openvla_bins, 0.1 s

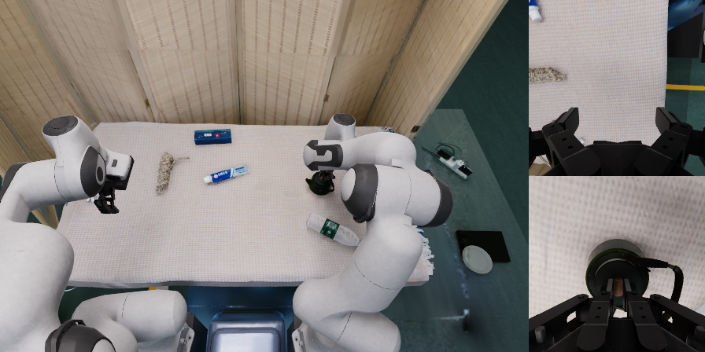R 238 -1 1282, -5 55 83, 23 82 -53, 10. L -430 62 939, -2 51 86, -3 86 -51, 85. Camera 1156, 2 -54 -84

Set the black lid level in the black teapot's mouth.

128 128 128 128 128 128 0 128 128 128 128 128 128 255
